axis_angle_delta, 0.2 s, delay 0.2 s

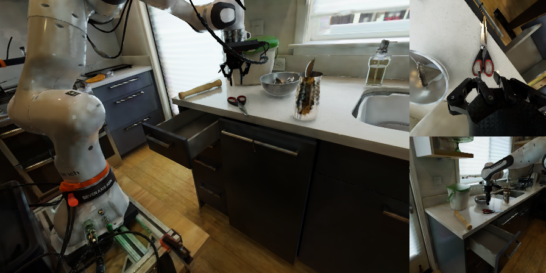R 681 -43 94, -1 0 -100, -72 70 1, 42. Camera -81 -571 368, 60 62 -50, 66 -74 -13

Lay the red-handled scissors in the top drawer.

position: 0.5 0.2 -5.1; rotation: -0.04 -0.33 0.94 1.6; gripper: 4.2
